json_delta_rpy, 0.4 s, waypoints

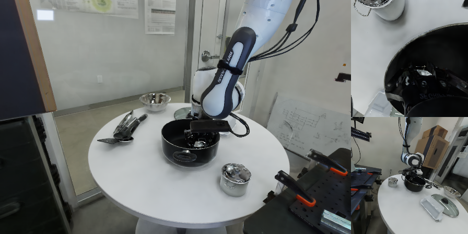R 526 106 37, 0 0 -100, 50 87 0, 47. Camera 36 571 519, 74 -51 -44, -56 -83 3

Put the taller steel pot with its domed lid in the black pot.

{"arm": {"position": {"x": -11.1, "y": -2.2, "z": 92.2}, "rotation": {"roll": -0.3, "pitch": 2.3, "yaw": -0.1}}}
